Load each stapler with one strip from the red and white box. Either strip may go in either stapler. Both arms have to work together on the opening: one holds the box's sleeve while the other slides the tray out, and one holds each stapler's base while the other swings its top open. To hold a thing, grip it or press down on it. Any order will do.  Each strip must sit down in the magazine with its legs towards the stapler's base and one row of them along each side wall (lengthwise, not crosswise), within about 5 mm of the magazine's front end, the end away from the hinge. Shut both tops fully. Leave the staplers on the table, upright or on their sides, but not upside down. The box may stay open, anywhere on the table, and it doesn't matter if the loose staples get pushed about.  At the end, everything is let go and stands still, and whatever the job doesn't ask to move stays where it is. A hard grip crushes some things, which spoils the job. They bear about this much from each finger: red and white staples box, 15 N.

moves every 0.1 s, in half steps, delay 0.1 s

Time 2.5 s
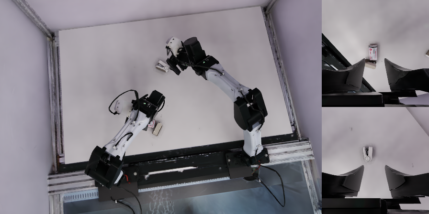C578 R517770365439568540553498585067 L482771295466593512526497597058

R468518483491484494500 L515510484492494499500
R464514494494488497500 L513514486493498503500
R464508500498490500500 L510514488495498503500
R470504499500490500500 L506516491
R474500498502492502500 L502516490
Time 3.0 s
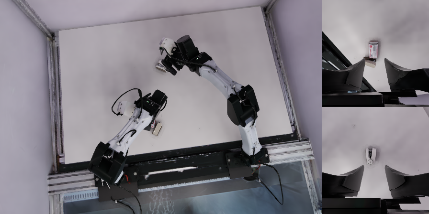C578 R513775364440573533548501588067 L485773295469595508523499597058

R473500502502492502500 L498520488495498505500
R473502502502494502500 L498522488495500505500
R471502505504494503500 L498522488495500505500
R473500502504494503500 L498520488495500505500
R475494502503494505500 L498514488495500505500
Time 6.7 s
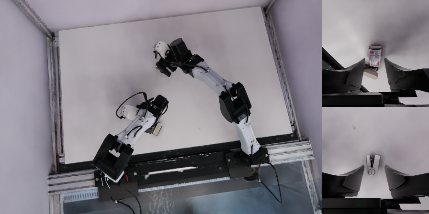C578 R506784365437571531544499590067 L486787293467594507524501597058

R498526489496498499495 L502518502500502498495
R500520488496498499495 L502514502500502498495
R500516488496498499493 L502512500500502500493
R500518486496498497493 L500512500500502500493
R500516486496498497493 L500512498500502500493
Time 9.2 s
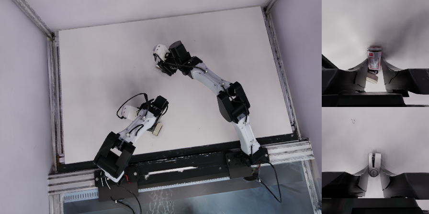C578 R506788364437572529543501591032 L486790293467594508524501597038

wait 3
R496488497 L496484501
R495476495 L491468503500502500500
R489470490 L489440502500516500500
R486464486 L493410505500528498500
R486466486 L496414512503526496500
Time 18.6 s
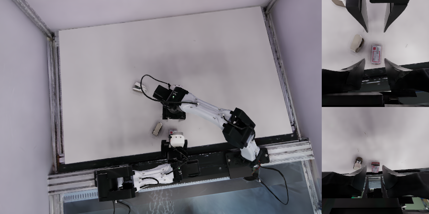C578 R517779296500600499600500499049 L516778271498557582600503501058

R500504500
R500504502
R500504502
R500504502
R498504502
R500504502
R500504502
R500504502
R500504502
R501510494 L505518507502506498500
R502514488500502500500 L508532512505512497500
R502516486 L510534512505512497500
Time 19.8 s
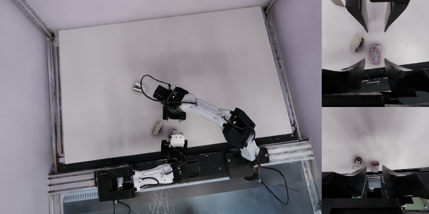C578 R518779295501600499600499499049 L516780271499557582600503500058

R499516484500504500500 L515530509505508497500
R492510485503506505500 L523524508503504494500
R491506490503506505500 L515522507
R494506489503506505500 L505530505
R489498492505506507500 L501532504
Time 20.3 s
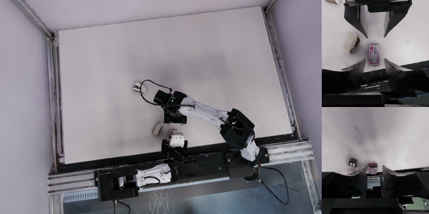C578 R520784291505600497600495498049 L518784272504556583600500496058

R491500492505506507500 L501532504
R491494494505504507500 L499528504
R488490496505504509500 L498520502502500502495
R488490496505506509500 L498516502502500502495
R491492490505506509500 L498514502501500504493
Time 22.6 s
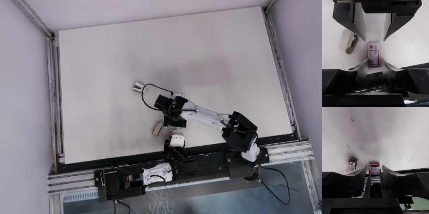C578 R519785288501600499600499493049 L518788272503556583600502495037

R501526494
R505532495
R509538493
R511540494497498493500
R511536494497498493500
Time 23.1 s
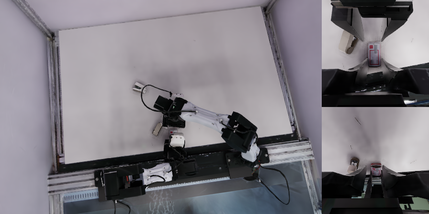C578 R517786288499600500600501494049 L518788272503556583600502495038

R511532494497498493500
R511528494497498493500
R511526494497498493500
R511524494497498493500
R513524494497498493500
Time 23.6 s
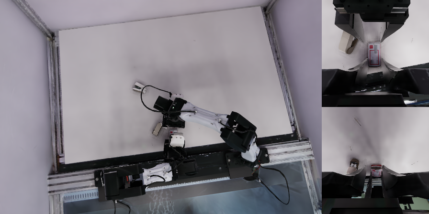C578 R517788288499600500600501494049 L518788272503556583600502495038

R511522494497498493500
R509514495
R502506498
R500500500
hold
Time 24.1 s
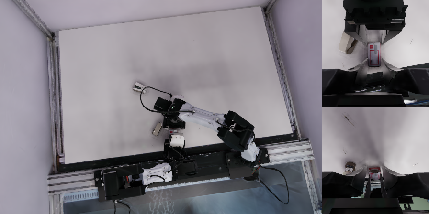C578 R518791287502600498600498495049 L518788272503556583600501495038

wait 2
R502496502
R502494502
R502494502502500500495
R502494500500500500495
R502494500500500500493
R502494502500500500493
R502494502502500500493
R502494500500500500493
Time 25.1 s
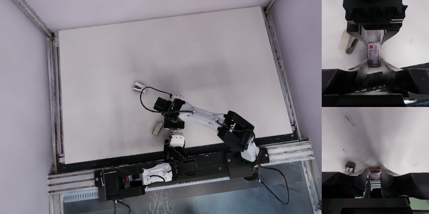C578 R518791287502600498600498495039 L518788272503556583600501495038

R502494500500500500493
R502494502502500500493
R500494502502500500493
R500494502502500502493
R500494502502500502495
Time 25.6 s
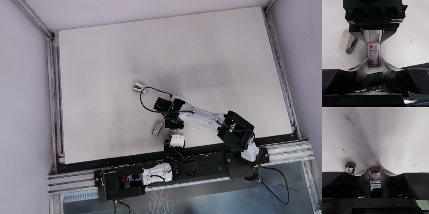C578 R518791287502600498600498495032 L518788272503556583600501495038

R500496502502500502495
R500496502502500500506
R500496502
R500496502
R498496502
R499496506
R498498510
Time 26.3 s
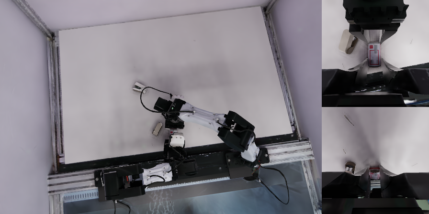C578 R519791287501600499600498495032 L518788272503556583600501495037

R498498524
R499498540
R497498552
R499500565
R499506569
R501512567 L499506496
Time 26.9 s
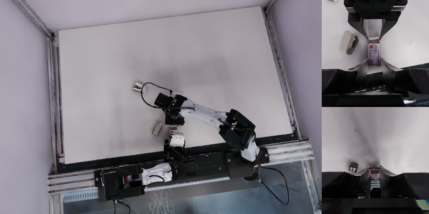C578 R518788292500600500600500496032 L518788272503555584600501495038

R502516547 L501506496
R503518541 L501504496
R502518537 L498504498
R500518538
R501518533
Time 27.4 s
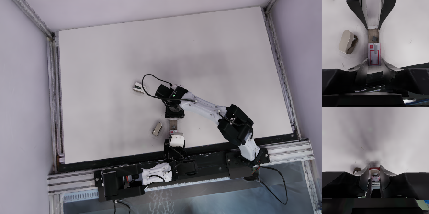C578 R518788300500600501600500496032 L518788272504556583600501495038

R503518531
R502518527
R501518531
R503520531
R503520533
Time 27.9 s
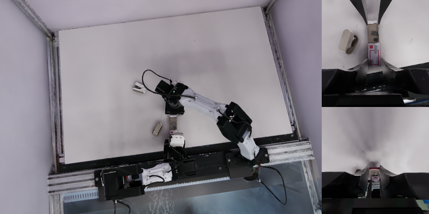C578 R518788304500600501600500496032 L518788272504556583600501495038

R504520527
R503520521
R502520514
R502520512
R500520512
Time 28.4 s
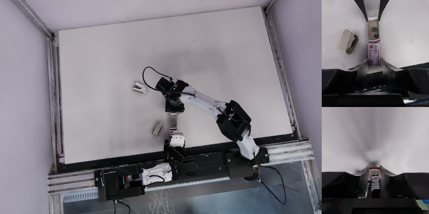C578 R518788306500600501600500496032 L518788272503556583600502495038

R503520509
R503512507
R499502504
hold
hold
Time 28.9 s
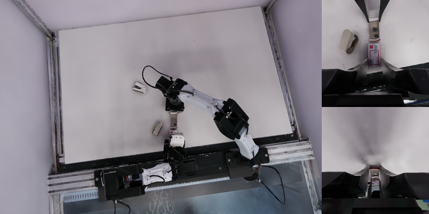C578 R519790307502600499600498495032 L518788272503556583600502495038

hold
hold
R510486500498488500500 L500498502502500500518
R520472501498474502500 L500500502502500500518
R534466504500462502500 L500498502502500500515
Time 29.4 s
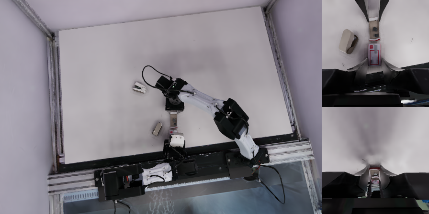C578 R519790308501600499600499498032 L518788272503556583600502495047

R546462504500454502500
R558462504500446502500 L500468502
R569466499501440504500 L500438502
R578472497499438504500 L502410502
R579478499501436504500 L509386506501500494500
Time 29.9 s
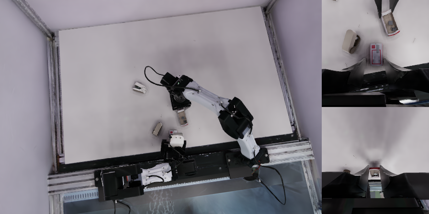C578 R528788309503600498597498524032 L516786272502556583600504495055

R572482506503436507500 L493400519503512492500
R570484508503434507500 L466424531504524499500
R565484509503436507500 L441456547506538503500
R563484509505436507500 L441478551504552503500
R545486508505450507500 L475486538504550501500
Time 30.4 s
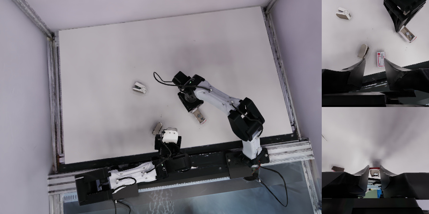C578 R543787310504600496582499557032 L508772277508554584599501490055

R548486506505450507500 L491482539505558497500
R551488511505448507500 L501476543507566495500
R544490505505458507500 L503482533507558493500
R552488507505456507500 L514484525510550491495
R551488509505450507500 L537490510510546491495
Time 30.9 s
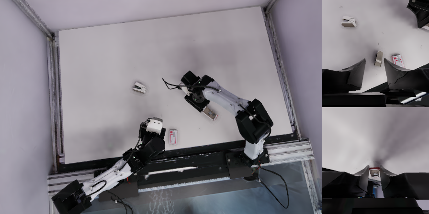C578 R553786311504600496564500577032 L496773286522555580596503472055

R564490507505442507500 L538502504508536491493
R569490510503438507500 L532506505508524491493
R569492510503436507500 L534498504508520491493
R567492509505434507500 L534488504508516489494
R566494507505432507500 L532478505508514487500
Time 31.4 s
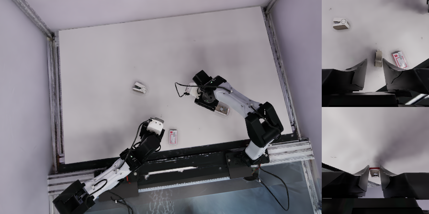C578 R566785313503600497538502593032 L497777286531556577592504460044

R566494507503432505500 L530478505508514487500
R551500509503444505500 L528480503508512489500
R537508508503454505500 L526480502508512489500
R520516501503468505500 L524482504506510491500
R508520499503480505500 L518484503505508493500
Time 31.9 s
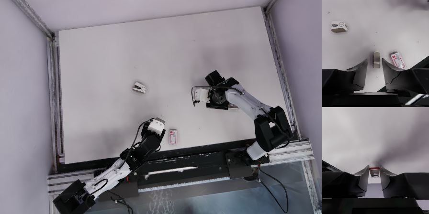C578 R577786314503600497507503600032 L499776287535554577590502457042

R500522498505488505500 L512488502503504494500
R498524500505494505500 L504492501
R501518496
R499512496
R501510494502500502519
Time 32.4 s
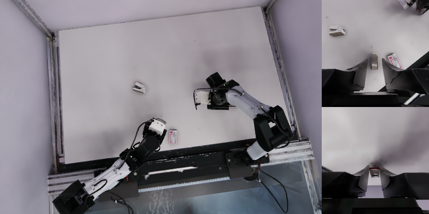C578 R577789315501600499500501600032 L501774287539551576589500454042

R502508490500500502519 L498504500
R502508488498500502515 L498504500
R504508488 L498504500
R504506490 L498504500
R501502494 L498504500
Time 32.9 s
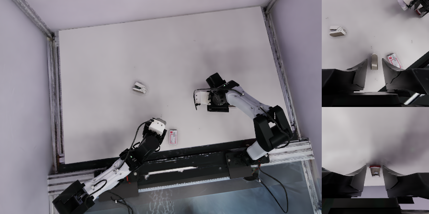C578 R578790315502600499500501600050 L501774287539551577589500454042

L498504500
L498504500
hold
R498484500
R498470500
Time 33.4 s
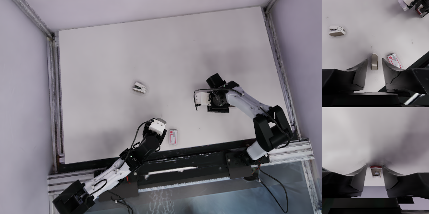C578 R578790314502600499500501600050 L501775287539551576589500454042

R500460500501500504500
R500452500501500508500
R501454504500500522500
R503460505500500536500
R505466505501498545500
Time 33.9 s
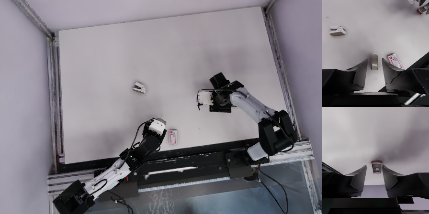C578 R579785314497600500501500600050 L501775287539551577589500455042

R504472499500496549500
R495486491496492536500
R489490492496492536500
R487490492496492536500
R491490492498494536500
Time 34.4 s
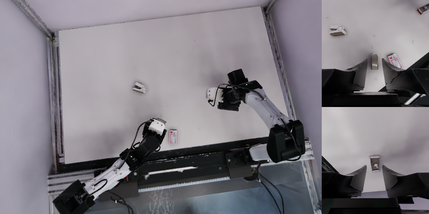C578 R583781315475597501503500600050 L501775287538551577589500455042

R495484493500494538500
R491482494499494540500
R489484492498494538500
R485488491497494530500
R482492487497492520500
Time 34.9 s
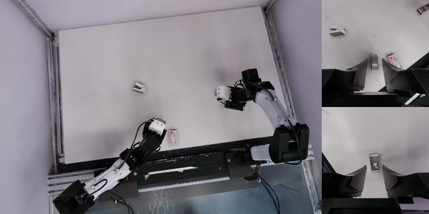C578 R585779316457590502504499600050 L501775287538551577589500455042

R480494486496492513500
R484496487496496510500
R486496489497498508500
R488496490497498508500
R489496492497498506500
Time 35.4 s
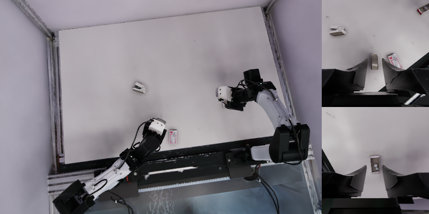C578 R584779315453588501501499600050 L501775287538551577589500455042

R493496493
R495498495
hold
hold
hold
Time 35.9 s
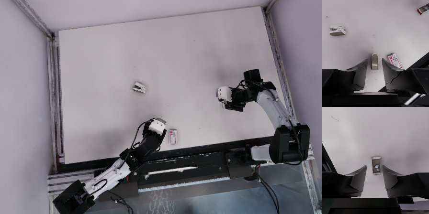C578 R583779314451587500501500600050 L501775287538551577589500455042

hold
L505512507500502500500
L508522513
L511526516502504498500
L511518516505504495500
L513504516508504491500
L513496518510504491500
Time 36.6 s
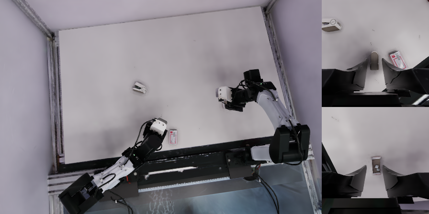C578 R583779314451587500501500600050 L501782287537556574589502454042

L511496516510504491500
L510500514507504493500
L508502513507504493500
L508498513507502493500
L506492513507502493500
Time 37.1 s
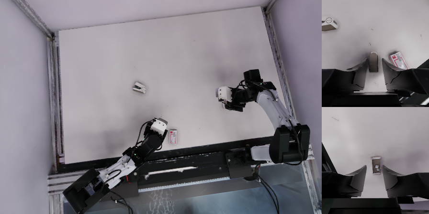C578 R583779314451587500501501600050 L501785287538555574589501454042

L508486513507502493500
L508484513507502495500
L506486511507502495500
L504486511507502495500
L504488511505502497500
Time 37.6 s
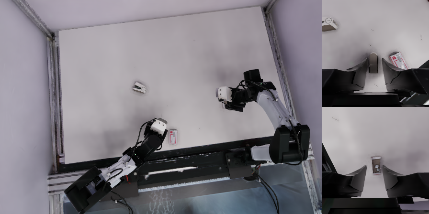C578 R583779314451587500501501600050 L502784288539553575589500454042

L501492506
L502496502
L502498500
hold
hold
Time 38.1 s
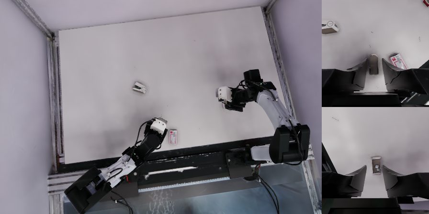C578 R583779314451587500501501600050 L502784289540552575588500453042

hold
hold
R502488502499500504500 L500498500500500500460
R500474502498498510500 L500498500500500500460
R494464499500498514500 L500498500500500500472
R488456502501496518500 L500498500500500500479
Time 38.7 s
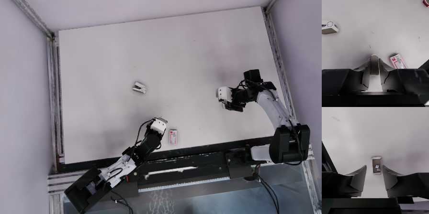C578 R583778313450587499500502600050 L502784289540552575588500453022

R465460502501496529493 L502472500500508500479
R443466501502494539493 L504444501500518500479
R423476497502492547494 L517438509500532500490
R412484493502492551500 L534442516500544500490
R403492486499492553500 L550474518497556506490
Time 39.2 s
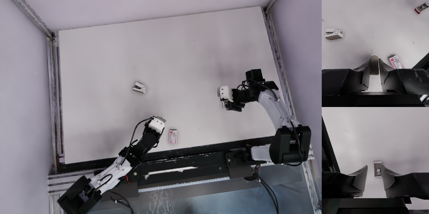C578 R578775312438579497499503600044 L502776291546549574585499448022

R397494485499492553500 L559498514494564509490
R396492489499492555500 L566502515495568505490
R398490493499494555500 L574492518498570502490
R397490495499494557500 L576484521501572496490
R397492495497494556500 L578480521503572496490
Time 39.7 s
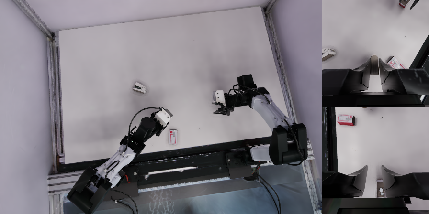C578 R563777308421561493493502600044 L509776296564554555565500424022

R397492495497494556500 L574484518503572496490
R397488497499494557500 L571486514501572496490
R403486500499494557500 L565492511499572496490
R408482503501494557500 L558498506496572497490
R421482511503494545500 L545514495496556497490
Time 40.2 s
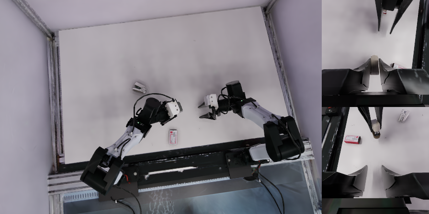C578 R547781304408538489490505599044 L521774304580552529533501406022

R431480513507494534500 L533528485494538499490
R441480514510494524500 L518540477492524499490
R454484510509496518500 L512542480492516499490
R468490507506496513500 L511534486494512497490
R473498504505498509500 L510524488497510495490
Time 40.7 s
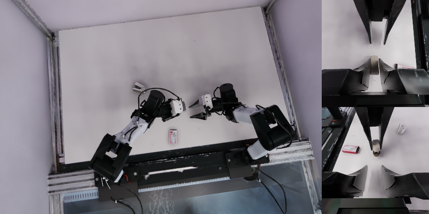C578 R537781304404525488489503599044 L524779304583553514517500401022

R475504502503498507500 L510516488499508494490
R476508500503498505500 L508516487497508495490
R477510502 L507518485497506495490
R479510505 L507520485494506497490
R481512505 L507518483494506497490
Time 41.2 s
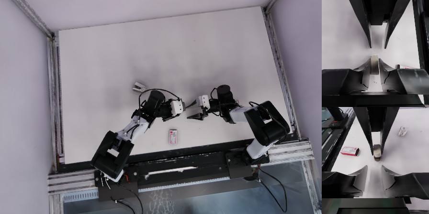C578 R534783303403522487487502599043 L525781305584552515516501401022

R483510505 L507518485494506497490
R487508506 L505516485494506497490
R489502506 L505516485492506497490
R491500505 L505514483492506499490
R493500505 L505512483492506499490
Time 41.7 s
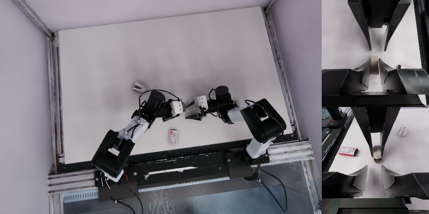C578 R532784304403522487487502599043 L525782305584552515516502401022

R493502503 L505510483492506499490
R493502503 L505510485492506499490
R493502503 L505510485494506499490
R495500503 L502508488494504499490
R497498504 L501504492
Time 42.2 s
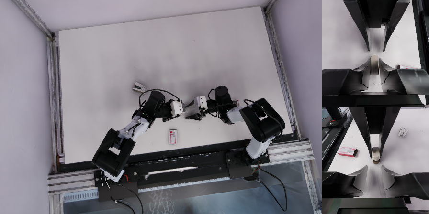C578 R531784304403522488488501599043 L525783304585552513515500401022

R499498504 L499502494
L499502496
L498504498
L498504498
L498504498
L498502498
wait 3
R488506500
R480510499
